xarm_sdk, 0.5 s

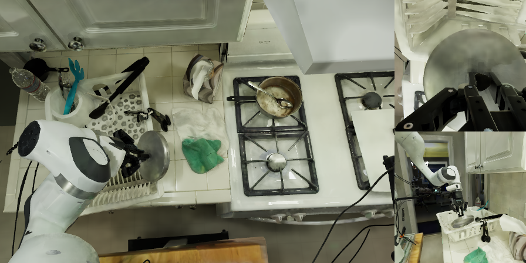R 421 56 183, 5 -42 -91, 98 22 -5, 22. Camera 254 -98 975, 28 -2 -96, -8 -100 0
arm.set_servo_cartesian([420.9, 56.0, 183.4, -176.9, 24.6, 103.8])
arm.set_gripper_position(211)

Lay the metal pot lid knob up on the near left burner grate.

arm.set_servo_cartesian([435.9, -12.0, 228.0, -176.6, 17.7, 110.2])
arm.set_gripper_position(0)
